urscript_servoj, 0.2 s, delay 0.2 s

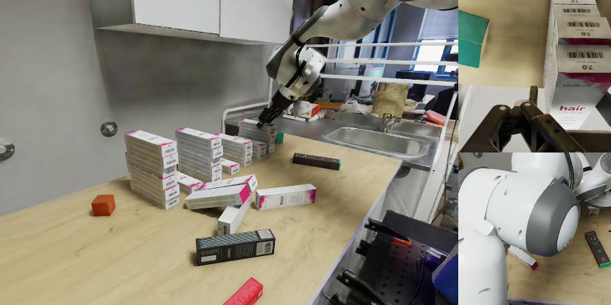R joints -26 29 3 -105 44 161 -66, 699 -291 110, 57 3 -82, -5 100 1, 65. Camera 135 569 365, 62 -70 -35, -75 -66 2
servoj([-0.4451, 0.5145, 0.0446, -1.8372, 0.7757, 2.8145, -1.1589])
rq_move(67)

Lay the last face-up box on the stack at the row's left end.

servoj([-0.3284, 0.2698, -0.0047, -2.0846, 0.6328, 2.8027, -0.9741])
